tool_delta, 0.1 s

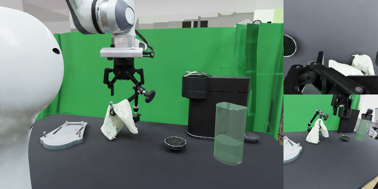R -65 150 696, 0 100 0, -100 0 9, 83. Camera 388, 0 20 98, 100 0 0

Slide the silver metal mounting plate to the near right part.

R506541516499501507501
